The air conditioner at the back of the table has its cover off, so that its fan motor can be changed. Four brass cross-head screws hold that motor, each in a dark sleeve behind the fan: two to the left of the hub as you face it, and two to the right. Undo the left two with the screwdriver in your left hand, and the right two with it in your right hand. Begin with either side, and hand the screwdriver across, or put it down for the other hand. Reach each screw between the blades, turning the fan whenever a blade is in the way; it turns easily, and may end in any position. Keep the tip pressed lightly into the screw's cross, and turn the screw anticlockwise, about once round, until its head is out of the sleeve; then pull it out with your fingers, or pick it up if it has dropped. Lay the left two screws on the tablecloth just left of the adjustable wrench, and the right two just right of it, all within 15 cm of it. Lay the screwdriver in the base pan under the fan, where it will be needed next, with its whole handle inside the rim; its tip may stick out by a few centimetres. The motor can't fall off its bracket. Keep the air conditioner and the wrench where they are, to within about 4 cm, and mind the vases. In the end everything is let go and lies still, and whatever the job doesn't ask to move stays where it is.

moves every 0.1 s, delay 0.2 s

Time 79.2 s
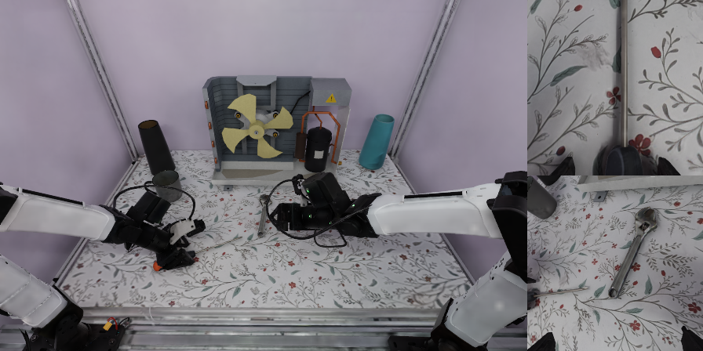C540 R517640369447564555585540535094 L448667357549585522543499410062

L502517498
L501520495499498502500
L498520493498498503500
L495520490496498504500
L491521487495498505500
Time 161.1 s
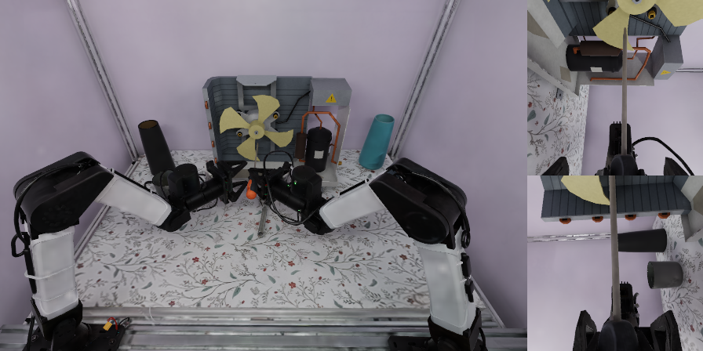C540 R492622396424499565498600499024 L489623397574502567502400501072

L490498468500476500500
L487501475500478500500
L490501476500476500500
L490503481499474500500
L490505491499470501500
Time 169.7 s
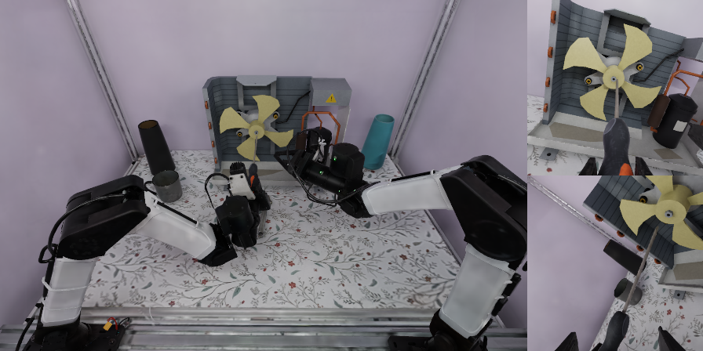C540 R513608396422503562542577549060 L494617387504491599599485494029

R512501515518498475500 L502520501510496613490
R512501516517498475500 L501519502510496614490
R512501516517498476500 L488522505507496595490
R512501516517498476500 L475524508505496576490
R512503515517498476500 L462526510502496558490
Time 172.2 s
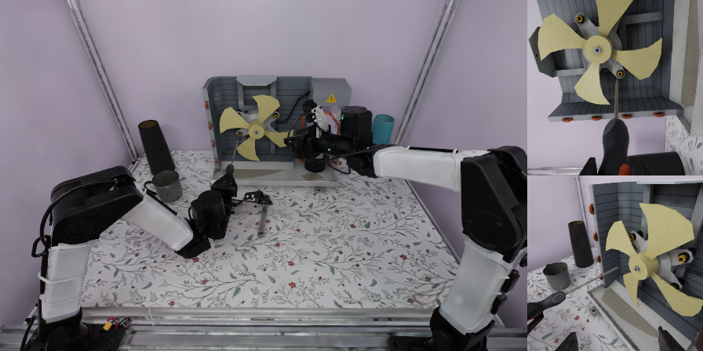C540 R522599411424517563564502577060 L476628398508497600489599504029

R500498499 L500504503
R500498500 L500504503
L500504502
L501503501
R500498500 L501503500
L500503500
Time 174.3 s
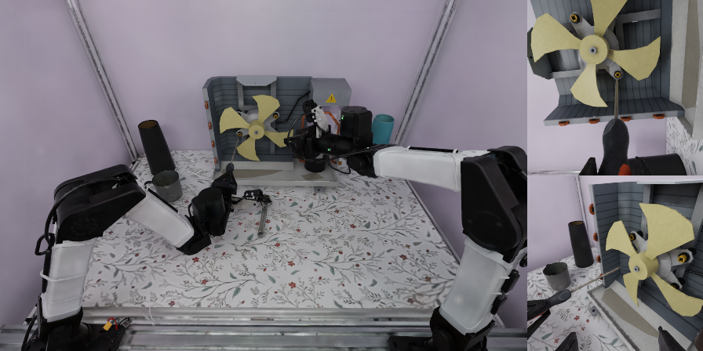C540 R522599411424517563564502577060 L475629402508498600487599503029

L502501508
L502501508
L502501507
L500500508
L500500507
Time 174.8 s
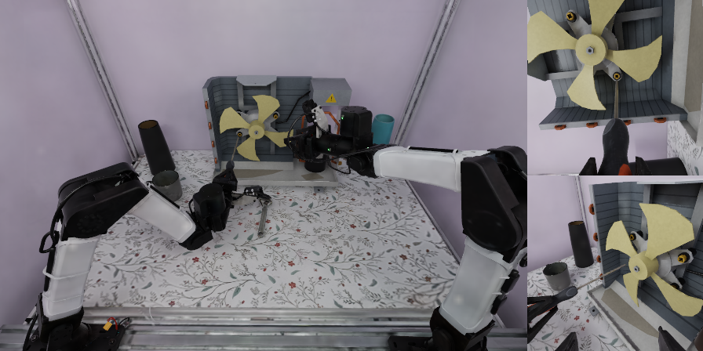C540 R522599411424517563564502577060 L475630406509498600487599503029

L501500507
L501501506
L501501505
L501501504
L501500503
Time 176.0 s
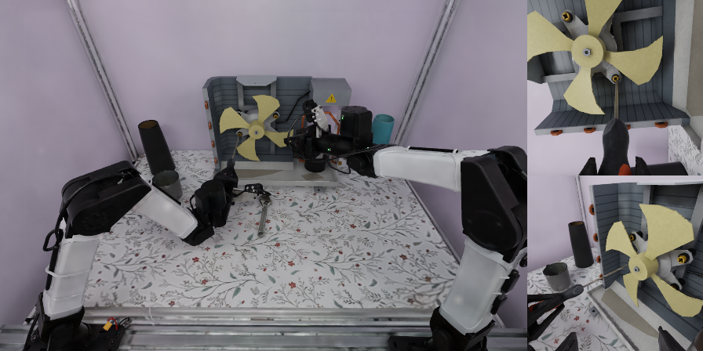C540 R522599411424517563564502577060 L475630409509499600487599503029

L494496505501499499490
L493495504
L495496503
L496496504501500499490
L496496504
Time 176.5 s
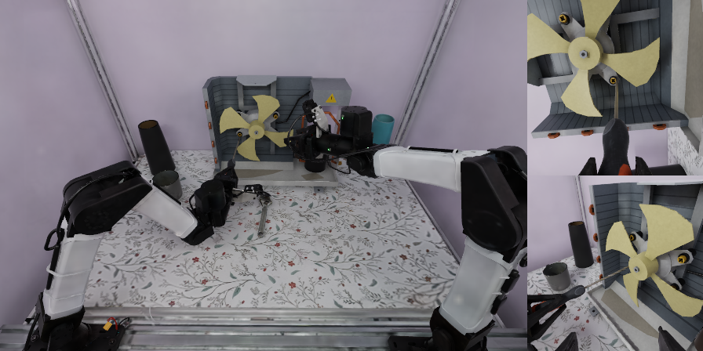C540 R522599411424517563564502577060 L475631410510499599486599503029

L496496504
L496496504
L496496504
L496496504
L496496503
L496496503
L496496503
L496496503
L496496503
L496496503
L496496503
L496496503
L498496500
L500496496501498499490
L499496492
L499496489
L499496486
L499496483
L497496482
L498494483
L500491482502499498490
L500489481502499497490
L500488481502499497490
L500487483502499497490
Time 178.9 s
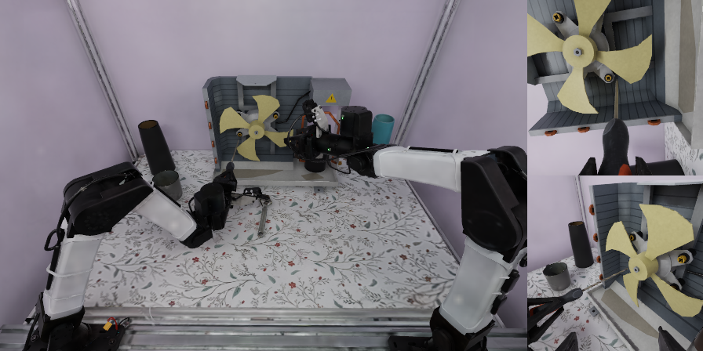C540 R522599411424517563564502577060 L474633408509500600485599501029

L500484485503499496490
L500483487503499496490
L499483488503499496490
L500483488503499496490
L500483487503499496490
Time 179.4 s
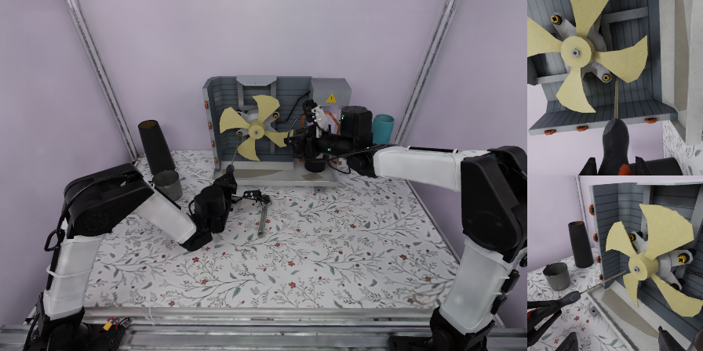C540 R522599411424517563564501577060 L474634407509501600484599501029

L500484489503499497490
L500489493502500497490
L499496498
L498503501
L499505501
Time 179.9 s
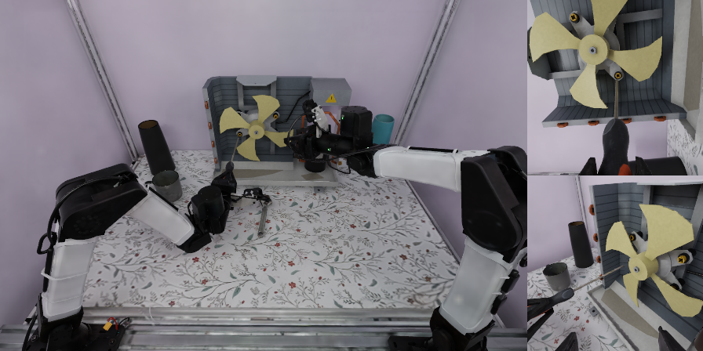C540 R522599411424517563564501577060 L475629403509497600488599504029

L500505501
L500504501
L500504501
L500504501
L500504501
L500504501
L501504500
L501504504
L501504508
L501503511
L502502513
L503501513
L504501513
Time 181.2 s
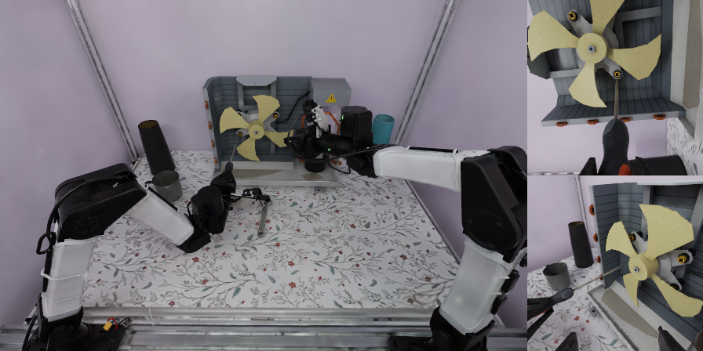C540 R522599411424517563564501577060 L474629404509498600487599503029

L505503513
L505505513
L505505514
L504505512
L505505510
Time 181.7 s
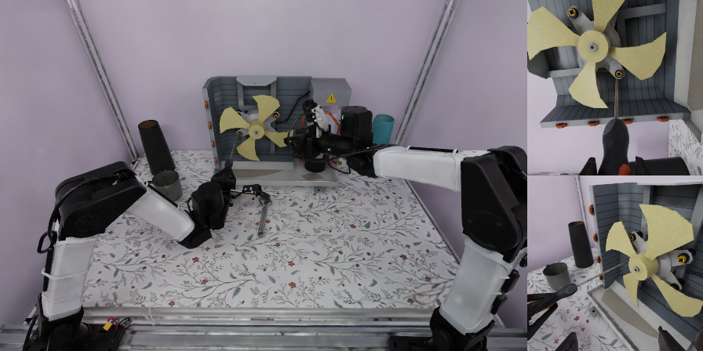C540 R522599411424517563564501577060 L474628406508497600488599504029

L504505508
L505505507
L504505507
L504505507
L503504506
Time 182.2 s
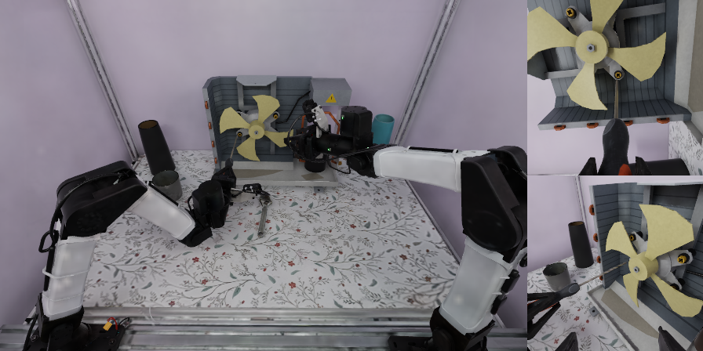C540 R522599411424517563564501577060 L474629408508498600488599503029

L502502504
hold
hold
hold
hold
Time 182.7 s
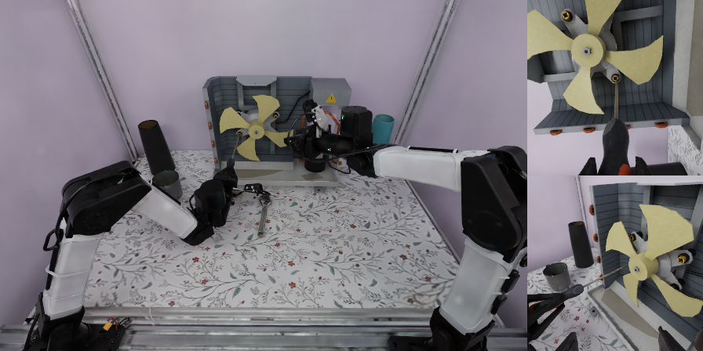C540 R522599411424517563564501577060 L475630409509498600487599503029

hold
L500500499
L501500499500501501490
L499500501
L496500503500500501490
L494500504
L495500504
L497500503500501501490
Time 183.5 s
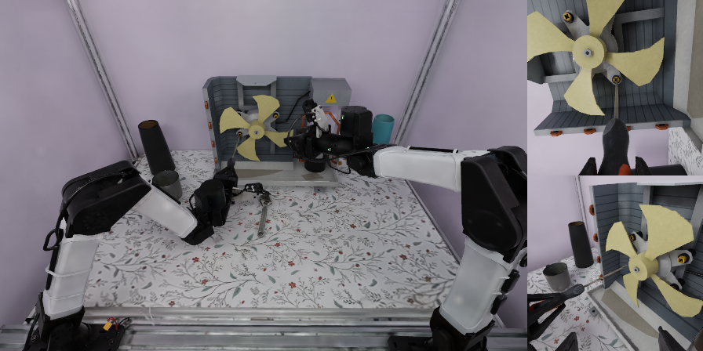C540 R522599411424517563564501577060 L475630410510498599488599503029

L497500502
L497500502
L498501501
L498501501
L498501500
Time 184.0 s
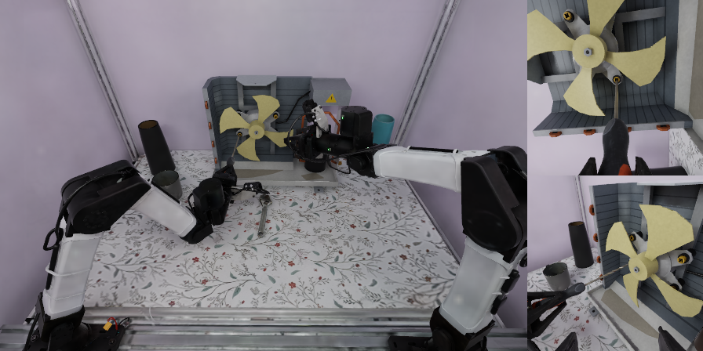C540 R522599411424517563564501577060 L475630411511498599488599504029

L498501500
L498501500
L498501499
L498501499
hold
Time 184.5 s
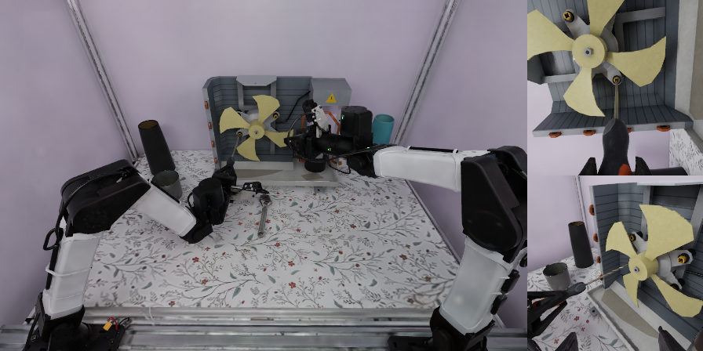C540 R522599411424517563564501577060 L475630411511498599488599504029

L498501499
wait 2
L498501502
L498501504500502501490
L498501504498503477490
L498501503496504454490
L499501502494504433490
L499501502493505420490
L499501501493505414490
L499502501493505411490
L499502501492505409490
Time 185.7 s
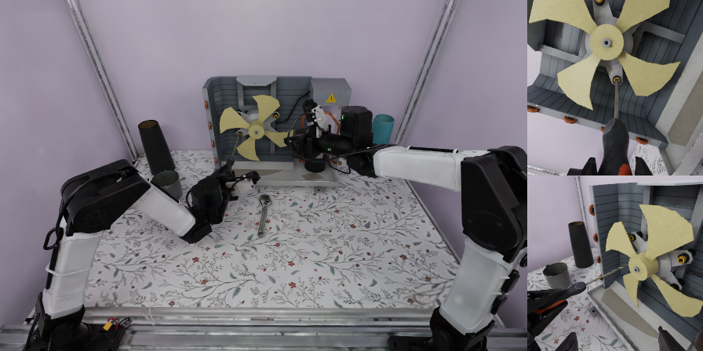C540 R522599411424517563564501577060 L474629411512496599539592499029

L500502501492505408490
L500502501492505408490
L501502501492505407490
L501502501492504407490
L502502501492504406490
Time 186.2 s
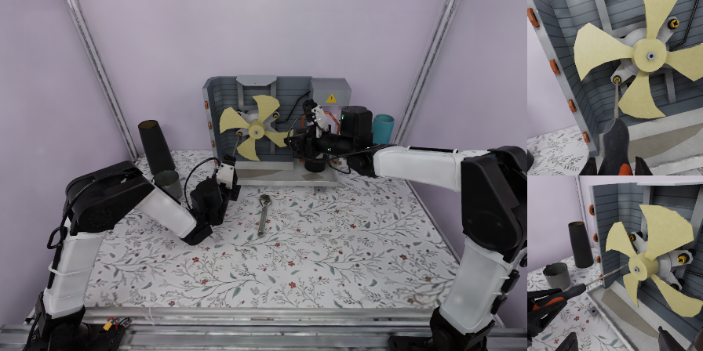C540 R522599411424517563564501577060 L474629411510493599598518491029

L502502501492503406490
L503502501491503405490
L503501501491503405490
L503501501491503404490
L506501495493501427490
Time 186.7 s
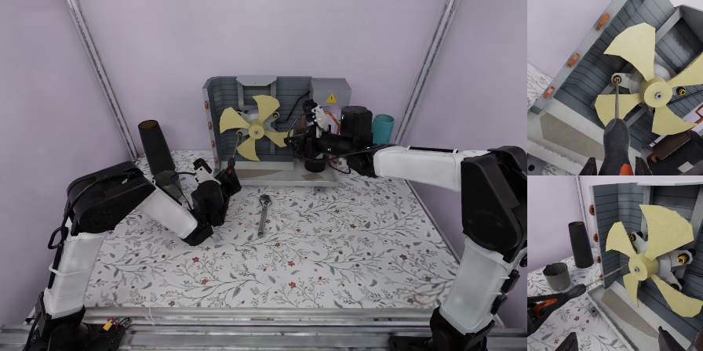C540 R522599411424517563564501577060 L473629411507494600568427490029

L508500490495498449490
L507499491497497470490
L504499489498496484490
L503498489499497491490
L502498488499498495490
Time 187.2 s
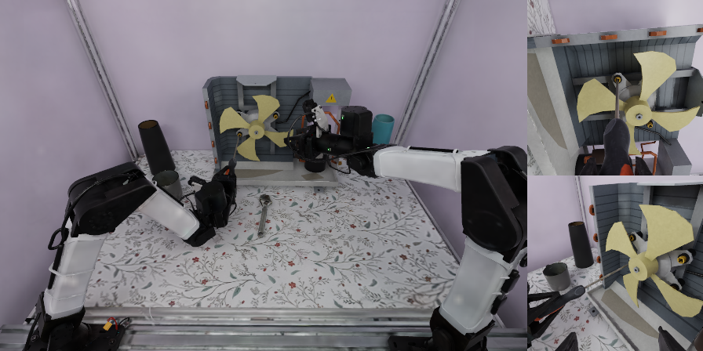C540 R522599411424517563564501577060 L474630409503495600506400495029

L503497486500499497490
L505495484
L506491487501501497490
L506488487502501496490
L505486487502501495490
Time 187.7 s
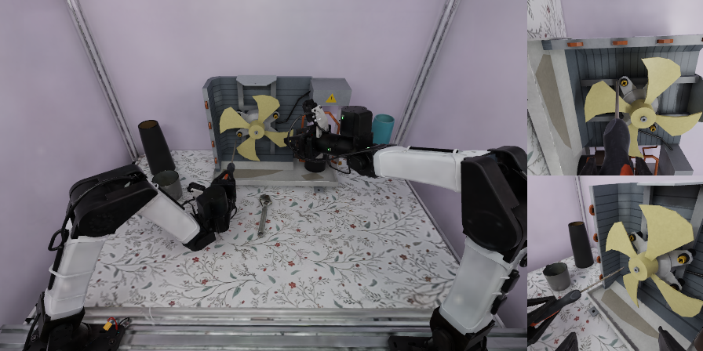C540 R522599411424517563564501577060 L473633407500498600504400498029

L505485487502501495490
L506483489504500518490
L506482491506499541490
L506484493507498563490
L505485494508498574490
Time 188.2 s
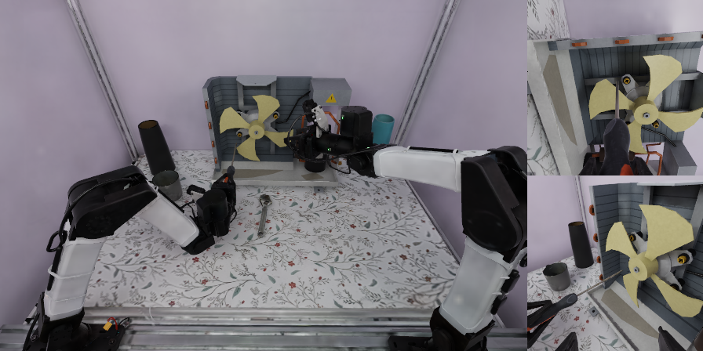C540 R522599411424517563564501577060 L473633404500499600511401499029

L506487494508498580490
L506490494508498584490
L507491495507498586490
L508492496507499587490
L508493496507499588490
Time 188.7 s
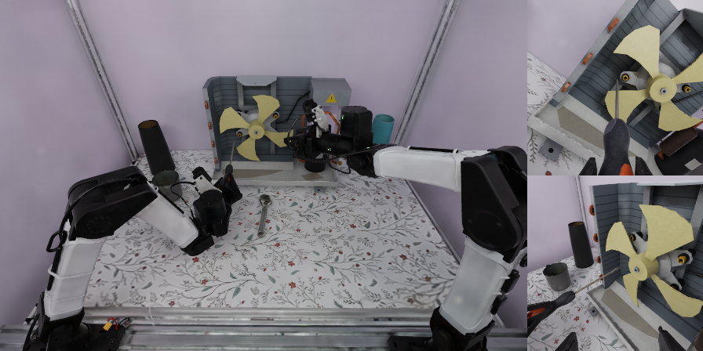C540 R522599411424517563564501577060 L472631404500495600582443497029

L509492496507500588490
L509491496507500587490
L508489497508500587490
L507488497508500586490
L506486498508499586490
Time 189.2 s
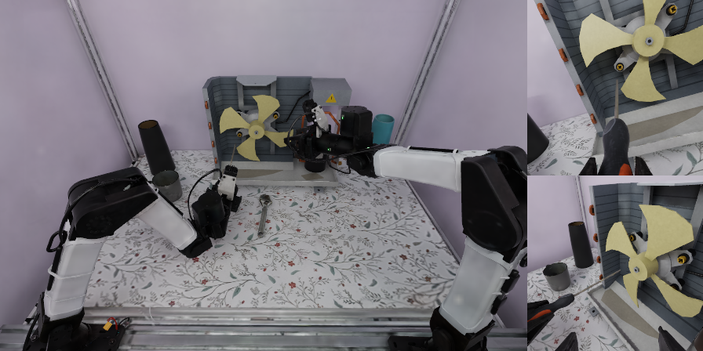C540 R522599411424517563564501577060 L473633403505496600591542497029

L505485499508499586490
L505484499508499586490
L504485499506500563490
L504486499505501539490
L504487499504502519490
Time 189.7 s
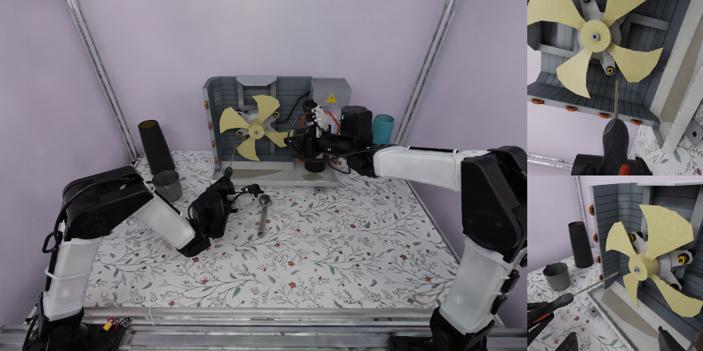C540 R522599411424517563564501577060 L474633403508499600513599500029

L504487499503502508490
L504487499503502503490
L504487499
L503487499502502498490
L503488499502501497490
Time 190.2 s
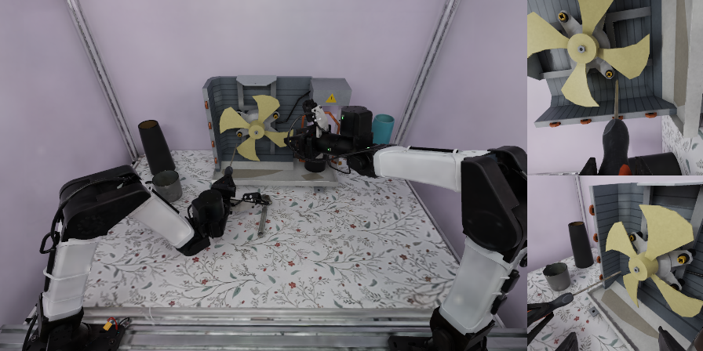C540 R522599411424517563564501577060 L474633403509500600485599501029

L502492499501501497490
L501497500
hold
hold
hold
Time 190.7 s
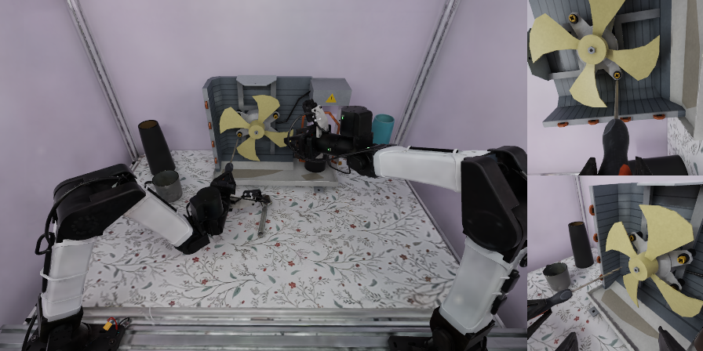C540 R522599411424517563564501577060 L475630402510498599487599503029

hold
L500501504
L500501508
L500500511
L500500513
L501500512
L502502511
L503505510
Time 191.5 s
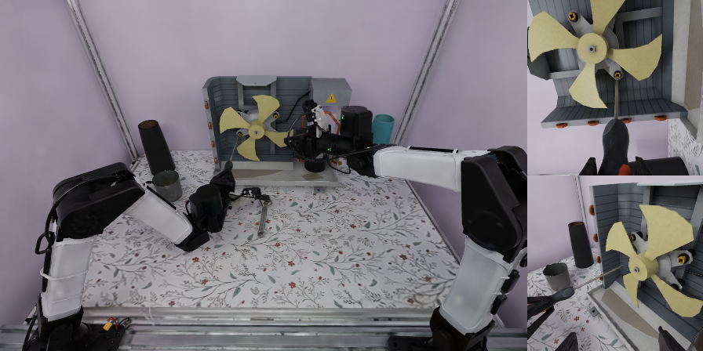C540 R522599411424517563564501577060 L474629404510498599487599504029

L503506511
L502507511
L502509509
L502511508
L503513506
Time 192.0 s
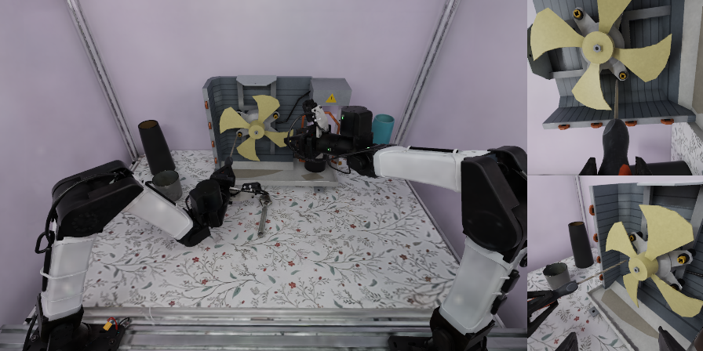C540 R522599411424517563564501577060 L474627407510496599489599505029

L503513505
L503513505
L502513505
L502512504
L500508502
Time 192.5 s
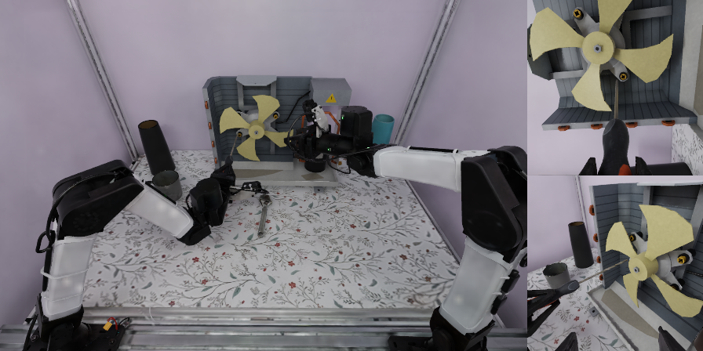C540 R522599411424517563564501577060 L474627408510497599489599505029

L500503501
hold
hold
hold
hold
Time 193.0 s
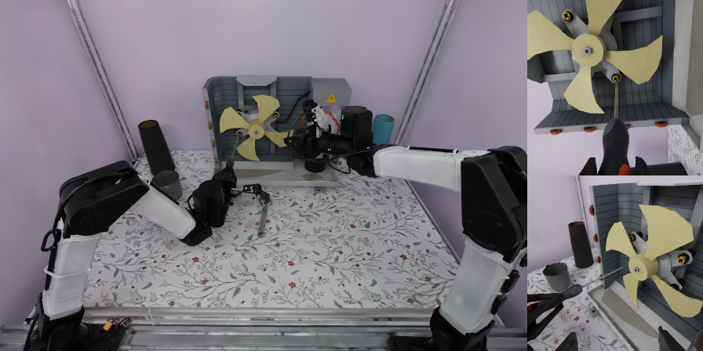C540 R522599411424517563564501577060 L475630409510498599487599503029

hold
L501499500
L502499499501501500490
L499499501
L496499503500500500490
L495498503
L496498503
L496498504501501500490
L497498503
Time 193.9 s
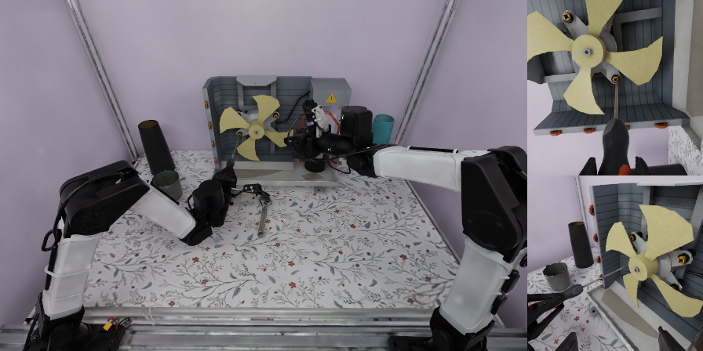C540 R522599411424517563564501577060 L475630409511498599487599503029

L497498503
L497498503
L497498503
L497498503
L497498503
L497498503
L497498503
L497498503
L497498503
L497498503
L497498503
L497498503
L498498500500500500490
L500498497500499500490
L499498494
L499498490
L499498487
L498498485
L498498482
L498495485
L500492483
L501489481502499498490
L501489481502499498490
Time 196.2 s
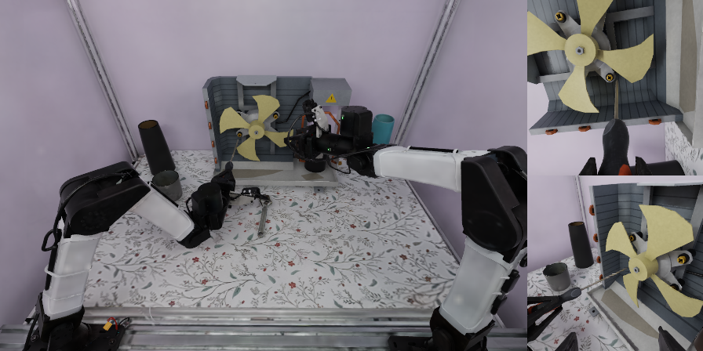C540 R522599411424517563564501577060 L474632408511500599486599501029

L500488483502499498490
L499485487502498497490
L499485488502498497490
L499485489502498498490
L499485488502498498490
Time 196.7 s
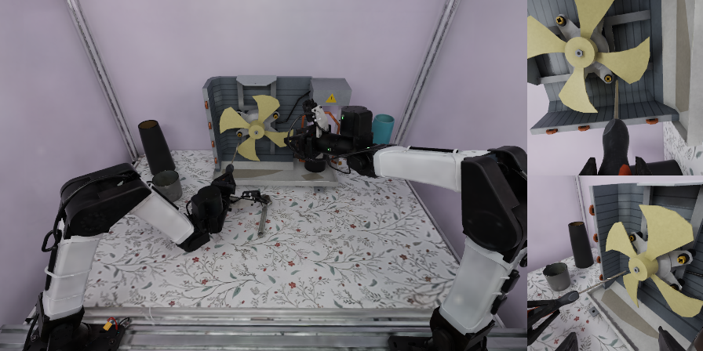C540 R522599411424517563564501577060 L474633406512500599485599501029

L500485490502498498490
L500489494
L499496498
L498503501
L499505501
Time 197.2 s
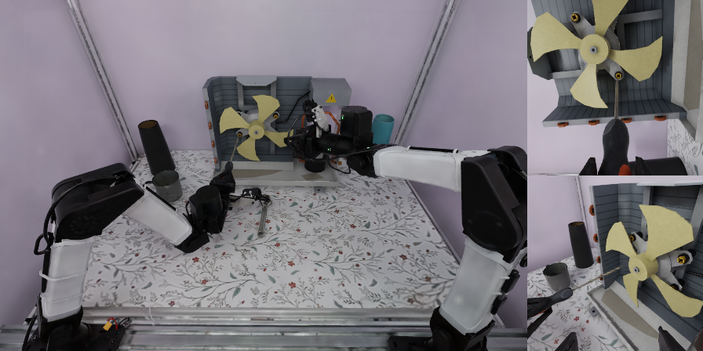C540 R522599411424517563564501577060 L474629403510497599488599504029

L500505501
L500505501
L500505501
L500505501
L500504501
L500504501
L500504500
L501504504
L501504507
L502503510
L503503512
L504503512
L504503513
L505503513
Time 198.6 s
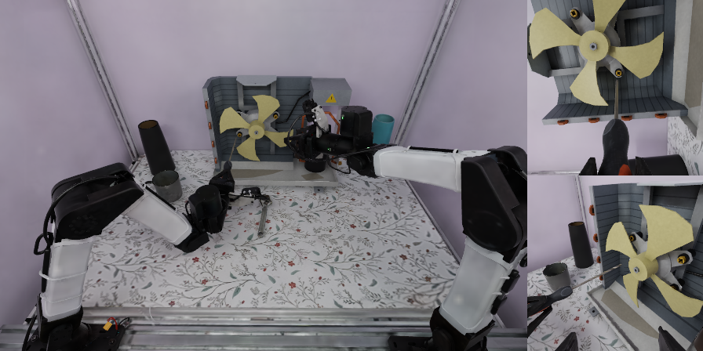C540 R522599411424517563564501577060 L473628404509497600488599504029

L505503513
L505503513
L505503511
L505503509
L505503508
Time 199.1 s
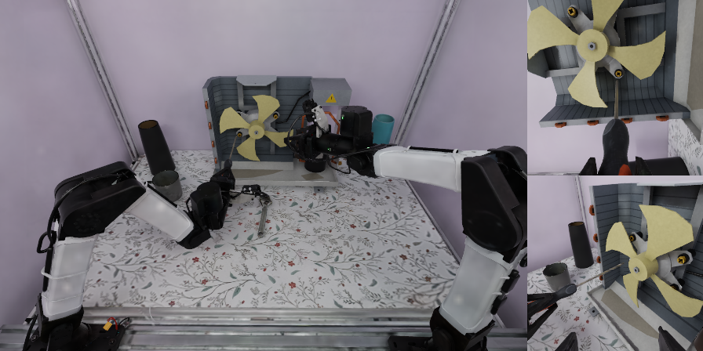C540 R522599411424517563564501577060 L474629406508498600488599504029

L504503507
L504502507
L503502506
L502501503
hold
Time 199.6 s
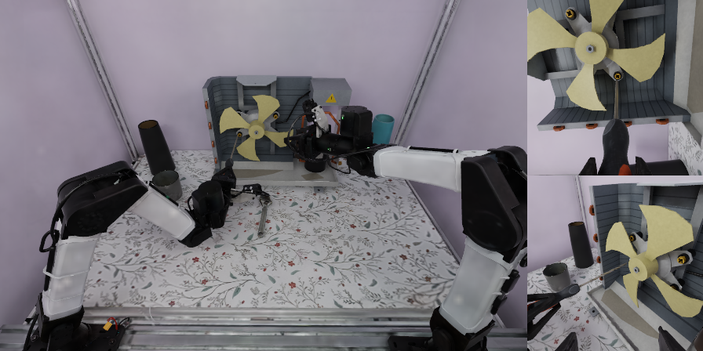C540 R522599411424517563564501577060 L474629408509498600488599503029

hold
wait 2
L502500500501502499490
L504500499501503499490
L501499501
L497497503501501499490
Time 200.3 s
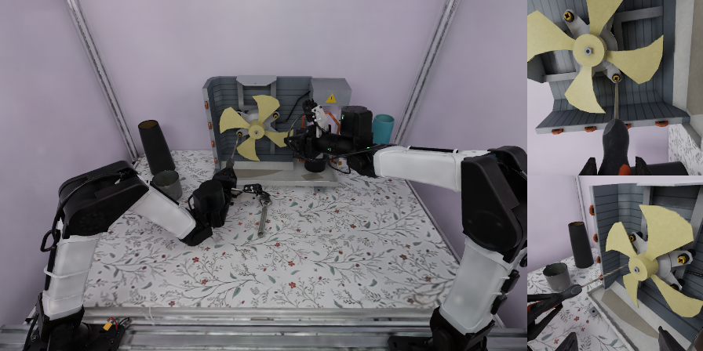C540 R522599411424517563564501577060 L475630408510499599487599503029

L493496505
L492496505501498499490
L494496503501500499490
L495496504
L495497504
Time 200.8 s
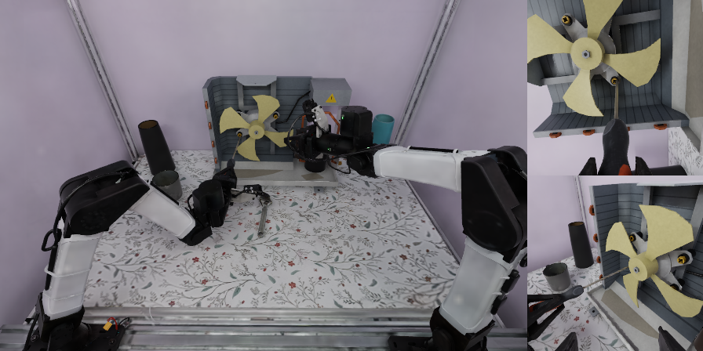C540 R522599411424517563564501577060 L475630409512499599487599503029

L495496504
L495496504
L495497504
L495496504
L495496504
L496497503
L496497503
L496496503
L496497503
L496497503
L496497503
L495497503
L497497500
L499496496501498499490
L499496492
L498497489
L498496486
L498497483
L497496482
L498494483
L500491482502499497490
L500488481502499497490
L500488481502499497490
